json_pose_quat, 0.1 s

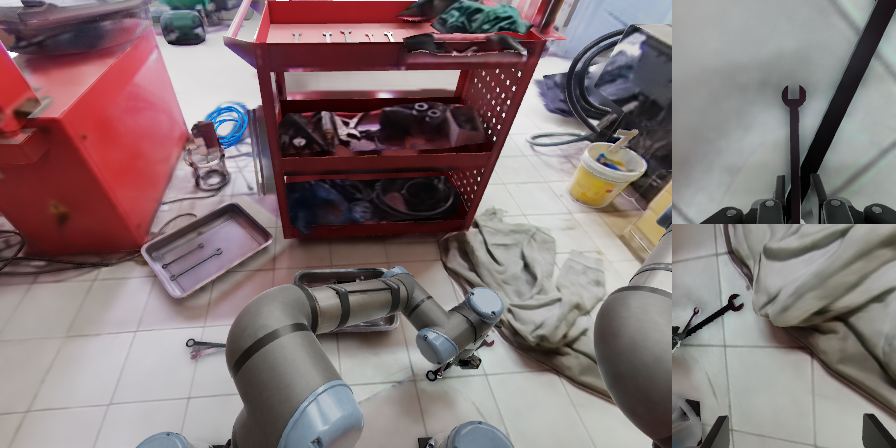R 223 -717 271, 0 38 -93, 0 -93 -38, 88. L 242 -344 32, 0 0 -100, -62 -78 0, 21. Camera -106 -15 959, 69 -3 -73, -3 -100 1
{"right": {"position": [0.223, -0.717, 0.271], "rotation": [0.193, -0.981, 0.002, -0.001], "gripper": 0.088}, "left": {"position": [0.242, -0.344, 0.032], "rotation": [0.001, -0.944, 0.331, 0.002], "gripper": 0.021}}

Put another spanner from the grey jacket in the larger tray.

{"right": {"rotation": [0.194, -0.981, 0.002, 0.000]}, "left": {"position": [0.242, -0.343, 0.027], "rotation": [0.002, -0.944, 0.331, 0.003], "gripper": 0.020}}
